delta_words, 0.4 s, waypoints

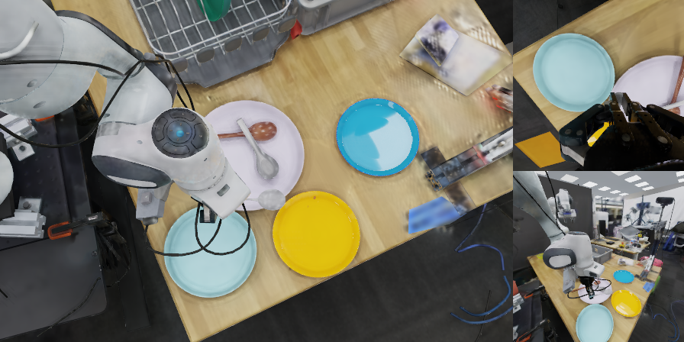R -78 973 242, 6 100 0, 0 0 100, 15. Camera 1073, 0 96 29, 100 0 0

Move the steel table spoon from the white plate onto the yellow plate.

R right 123 down 23 near 51 ccw 1 tipright 3 close 15
